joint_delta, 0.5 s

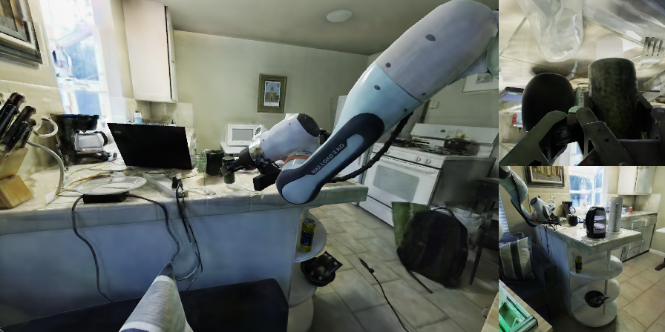R joints 53 35 -32 -110 -11 197 27, 726 355 80, 79 27 -55, -33 94 -2, 43. Camera 134 617 293, 82 -49 -28, -50 -86 4

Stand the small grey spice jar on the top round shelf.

R640421379325551565478460
